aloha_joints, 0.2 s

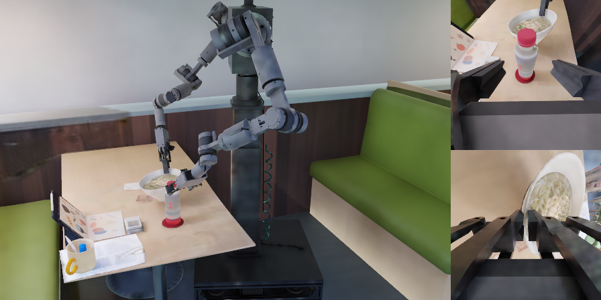R joints 133 -90 -137 -58 -120 -65 60, 429 7 132, -13 50 -85, 22 86 47, 5. L joints 115 65 -69 -96 -81 22 74, 346 350 188, 35 -68 -64, -89 -46 1, 73. Torso joints 171. Base. Camera 225 1920 934, -4 -94 -34, -100 4 0
[2.010, 1.130, -1.209, -1.683, -1.409, 0.376, 1.289, 0.98, 2.328, -1.573, -2.385, -1.019, -2.090, -1.127, 1.044, 0.07, 0.171, 0.000, 0.000, 0.000]

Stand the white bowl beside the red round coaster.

[2.010, 1.130, -1.209, -1.683, -1.409, 0.376, 1.289, 1.00, 2.331, -1.568, -2.383, -1.012, -2.101, -1.121, 1.074, 0.00, 0.171, 0.000, 0.000, 0.000]
